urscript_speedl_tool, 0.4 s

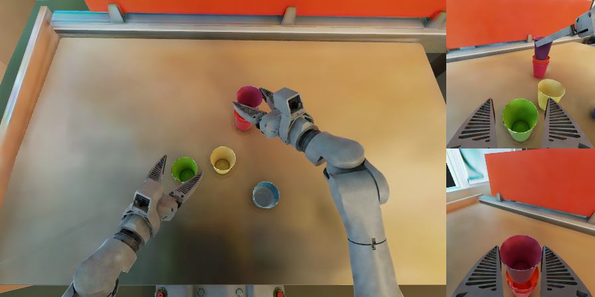R 96 625 395, -47 49 74, 85 1 53, 83. L -97 680 199, 35 50 79, 91 0 -41, 105. Base. Camera 803, 3 93 36, 100 -3 0

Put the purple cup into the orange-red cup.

speedl(in_tool([-0.037, 0.001, 0.021, 0.00, 0.00, 0.00]), a=5) # right
rq_move(106) # right
speedl(in_tool([-0.030, 0.000, 0.020, 0.00, 0.00, 0.00]), a=5) # left
rq_move(29) # left
set_base([0.000, 0.000, 0.000])
